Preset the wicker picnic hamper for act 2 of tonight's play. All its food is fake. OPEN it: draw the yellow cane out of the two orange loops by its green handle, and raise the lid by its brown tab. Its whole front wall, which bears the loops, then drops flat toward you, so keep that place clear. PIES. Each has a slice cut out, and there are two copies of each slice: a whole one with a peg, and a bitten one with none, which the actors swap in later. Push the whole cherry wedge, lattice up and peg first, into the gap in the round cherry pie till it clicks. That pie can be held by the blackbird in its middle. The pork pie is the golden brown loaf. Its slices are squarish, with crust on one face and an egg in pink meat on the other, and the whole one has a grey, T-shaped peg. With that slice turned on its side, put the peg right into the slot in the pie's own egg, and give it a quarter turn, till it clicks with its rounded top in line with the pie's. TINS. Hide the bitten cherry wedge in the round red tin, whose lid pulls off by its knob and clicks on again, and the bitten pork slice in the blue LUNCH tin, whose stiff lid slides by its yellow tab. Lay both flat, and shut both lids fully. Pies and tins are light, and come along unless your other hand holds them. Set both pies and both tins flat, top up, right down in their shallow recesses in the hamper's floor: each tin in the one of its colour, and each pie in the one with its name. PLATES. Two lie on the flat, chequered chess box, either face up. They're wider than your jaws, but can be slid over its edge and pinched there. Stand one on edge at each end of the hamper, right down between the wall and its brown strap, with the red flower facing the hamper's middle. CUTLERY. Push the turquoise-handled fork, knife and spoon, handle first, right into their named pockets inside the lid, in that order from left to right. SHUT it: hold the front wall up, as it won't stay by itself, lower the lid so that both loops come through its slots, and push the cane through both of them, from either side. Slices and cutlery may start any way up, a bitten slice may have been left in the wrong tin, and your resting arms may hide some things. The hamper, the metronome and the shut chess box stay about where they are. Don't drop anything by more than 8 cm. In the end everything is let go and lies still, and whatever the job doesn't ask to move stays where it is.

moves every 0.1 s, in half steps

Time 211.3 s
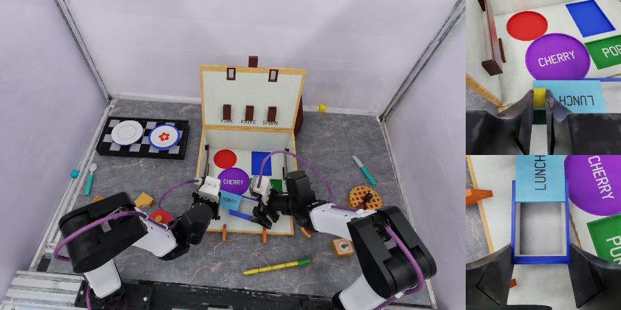C557 R520716345421556525531500595062 L493708356533526591594499466013

R498502495 L478502500
R498502495 L480502500
R499502497 L485502500
L489502500
L489502500
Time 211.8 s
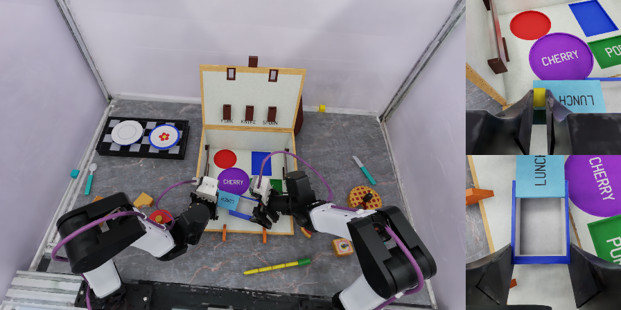C557 R520716345421556525530500595062 L491708356533526591594499466013

L491502501
L493500501
L493500501
L493500501
L495500502
L495500502
L495500502
L495500502
L495500502
L495500502
L495500502
L497500503
L497500503
R503502499498500499516 L497500503501498503516
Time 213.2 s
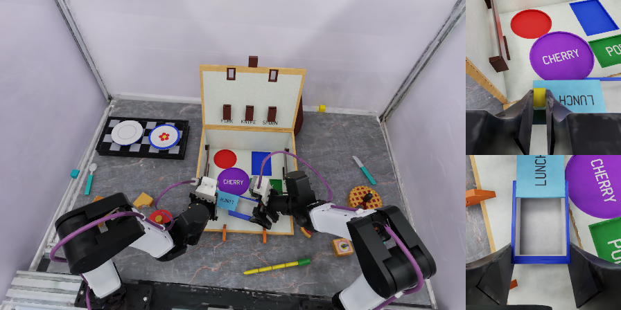C557 R520716345420555524529500596062 L490708355533526591594499467013

R503502499498500499516 L497500503501498503516
R503502499498500499515 L497500503501498503515
R502498510 L516498492500506496500
R501492518506506500500 L532496485498512490500
R501492518506506500500 L531496487498512490500
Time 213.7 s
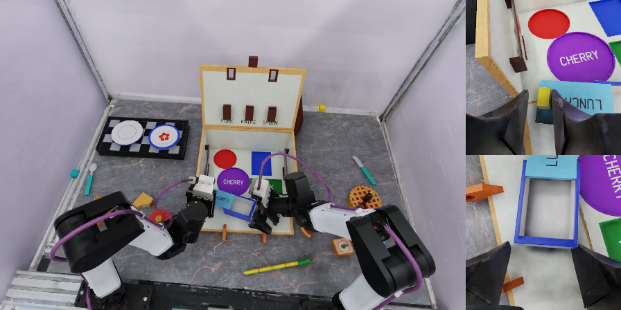C557 R520717342420556520526504596077 L486708358525527593596504473028

R501492518506506500500 L531496487498512490500
R502492516506506500500 L527498487497510492500
R503494514504506500500 L521498491499508493500
R509476510503506499500 L517480485499506493500
R515458506 L510462480500506494500
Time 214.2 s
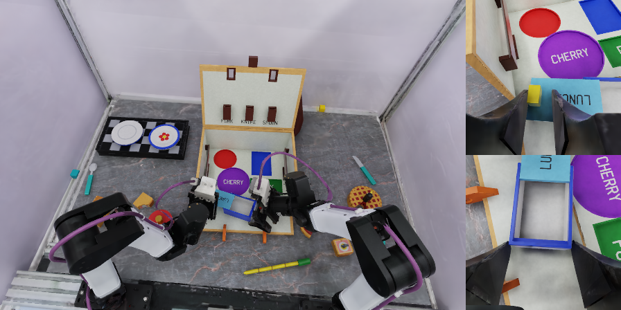C557 R520716344420556522528501596077 L489707356529527592595502469028

R519438501 L507446473500506494500
R522424500 L498444473500504496500
R514442497 L492470482
R508470490 L488500488496498505500
R504492486 L487520495494498508500
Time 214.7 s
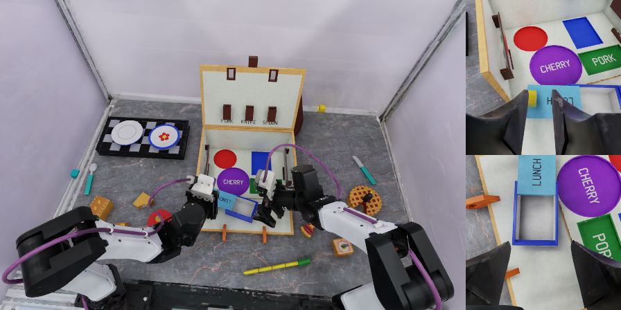C557 R522707345421555526531500595077 L490697352534523591594498465028

R503498488 L491522496495498507500
R500494494 L492518499496498505500
R500492496 L494514500
R499490497 L494512500
R498488499 L496510500
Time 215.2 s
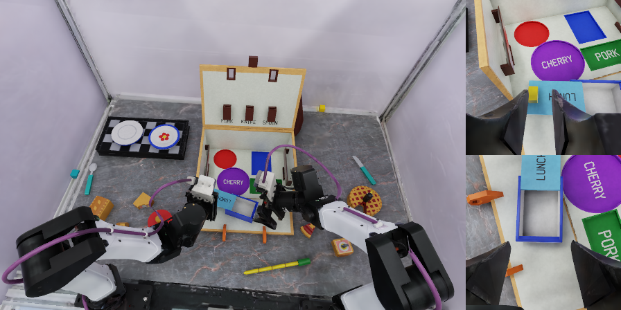C557 R523707344421557524530502595077 L489698351534525591594499466028

R497490501 L496508500
R497492501 L497506501
R497494501
hold
hold
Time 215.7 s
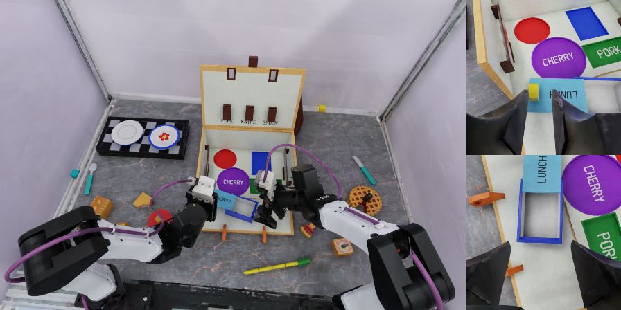C557 R523706344420556523529502596077 L489699351533526591594500466028

hold
hold
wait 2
L470496500497502503540
L441492497492504508540
L437490496492506508535
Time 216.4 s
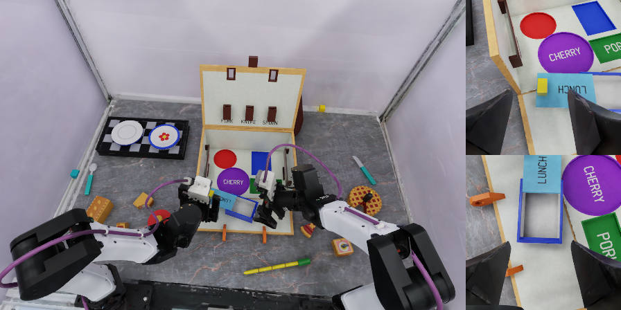C557 R523706344420556523529502596077 L484700351531528591594500467068

L430484491490510509509
L434498481483516515506
L430514475479520519500
L426510476477520519500
L426510474475524518500
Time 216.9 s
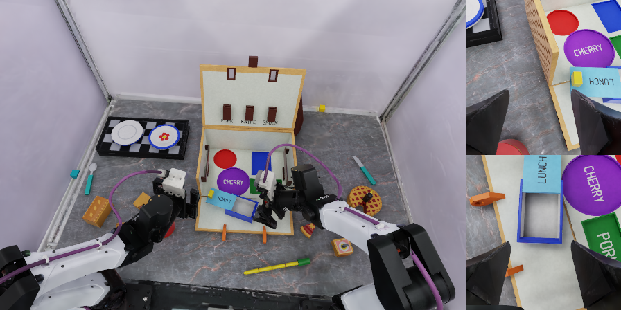C557 R523706344420556523529502596077 L471695351532533589594499467075

L437512474478522517500
L437512474476526516500
L437510474472528516500
L448508480475526513500
L452492485476528512500
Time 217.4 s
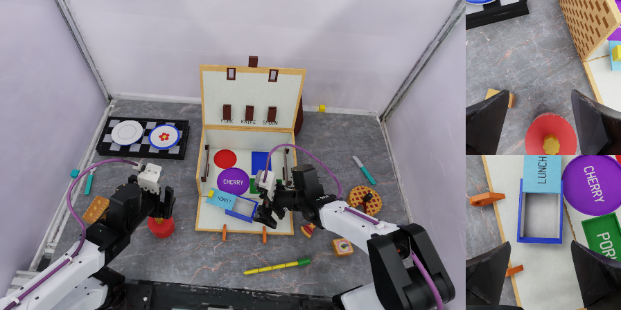C557 R523706344420556523529502596077 L452697349531549582593500464075

L455484488476532510500
L460482492479530509500
L450484495478530511500
L452490491473532513500
L450490495476530512500
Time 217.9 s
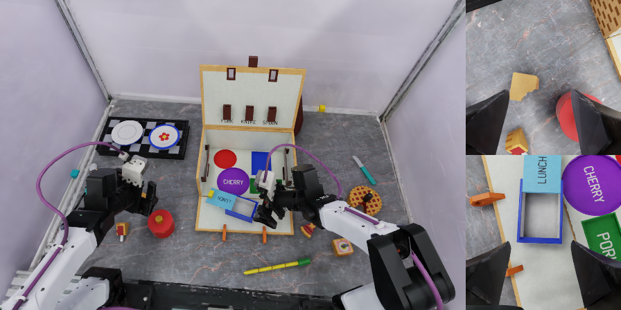C557 R523706344420556523529502596077 L438697350531564570592500460075

L442486500476528512500
L442488500476528512500
L443488502478526512500
L455496509477524514500
L470506516474522515500
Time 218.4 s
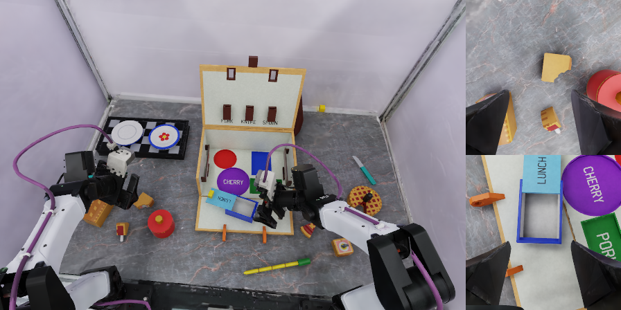C557 R523706344420556523529501596077 L424698351528579555589500455075

L509518521478520512500
L532524522483516510500
L540514514492514508500
L543506516498510504500
L534502518502504501500
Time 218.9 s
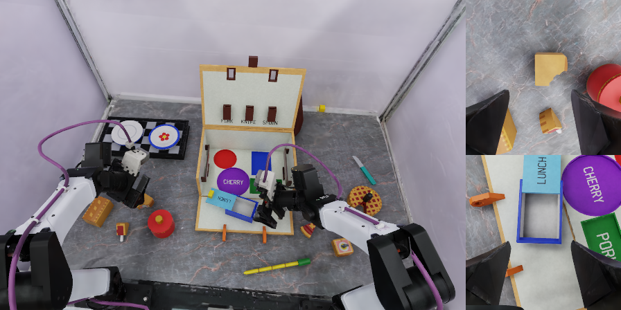C557 R523706344420556523529501596077 L429704353527587542585499447075

L537502522
L530500517
L522504514
L517506511502500496500
L517514507
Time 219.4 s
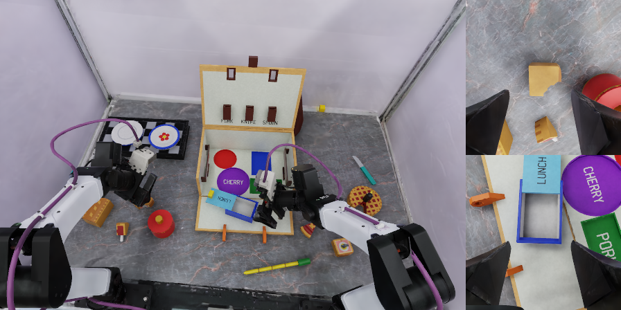C557 R523706344420556523529501596077 L432706355526587542585500447075

L516516502
L514516504
L512514503
L511514505
L511510505
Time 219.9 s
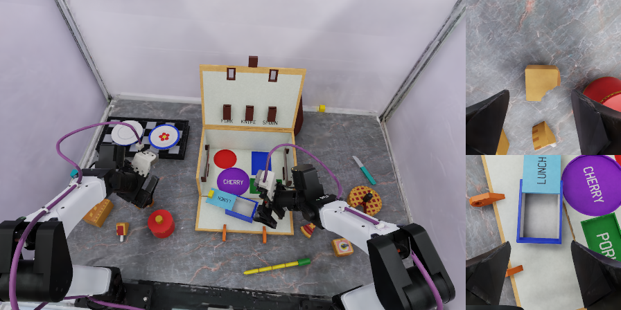C557 R523706344420556523529501596077 L433709354526587541585499447075

L511504505
L510500506
L509498504
L510498502
L510498502
L511498500
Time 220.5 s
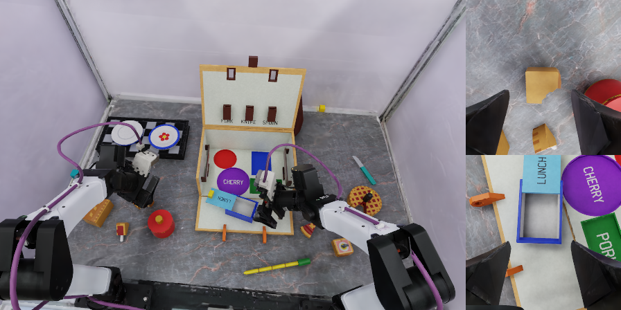C557 R523706344420556523529501596077 L433709355526587542585500447075

L509500499
L506500500
L506500500
L504500500
hold
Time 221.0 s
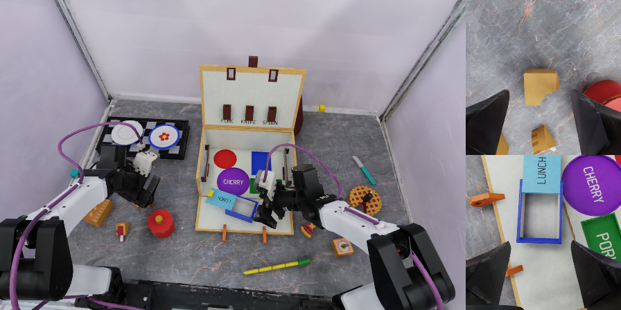C557 R523706344420556523529501596077 L434709355527587542584499446075

hold
hold
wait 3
L500504500
L501508503501502503500
L501518503
